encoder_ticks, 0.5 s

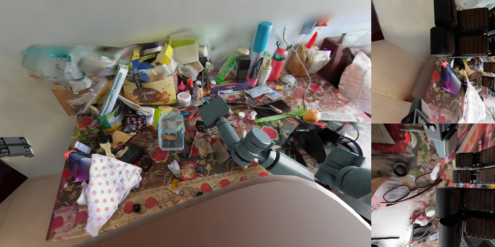R joints 128 -70 -133 -93 -31 51 33, 508 -309 42, 1 -40 -92, -90 40 -19, 14, tips -71 -81 100, -72 -106 109, -47 -112 104, -14 -81 61, 5 -92 53. L joints -114 -71 -135 86 -95 -118 -95, 413 361 213, 25 9 -96, 64 -76 10, 114, tips -78 57 118, -104 184 107, -79 197 103, -12 82 60, 8 92 53. Torso joints 78. Base. Head -22 49. Camera 58 -22 627, 61 -23 -76, -35 -94 0
3502,1256,538,993,1698,2624,2420,14,-71,-81,100,-72,-106,109,-47,-112,104,-14,-81,61,5,-92,53,751,1238,510,3029,971,708,964,114,-78,57,118,-104,184,107,-79,197,103,-12,82,60,8,92,53,78,0,0,2048,1798,2605

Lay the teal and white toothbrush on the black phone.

3505,1259,560,993,1703,2624,2404,13,-71,-81,100,-72,-107,109,-47,-112,104,-14,-81,61,5,-92,53,751,1238,510,3029,971,708,964,116,-78,57,118,-103,183,107,-79,197,103,-12,82,61,8,92,53,78,0,0,2048,1800,2605
